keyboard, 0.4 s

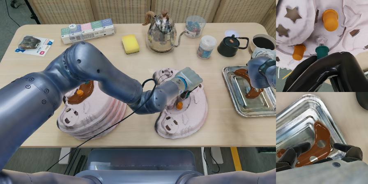R 487 644 510, -5 100 6, 49 -3 87, 45, tips 1 94 120, -10 129 143, -19 80 94, -33 81 77, -49 81 65. L 188 636 374, 20 95 -23, 75 0 66, 17, tips 12 97 108, 35 114 136, 34 77 90, 45 78 69, 61 79 61. Camera 700, -1 86 52, 100 1 0

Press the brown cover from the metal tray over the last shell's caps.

R> f32 z19 thumb -1 -3 4 index 0 5 1 L> a2 f5 w1 x17
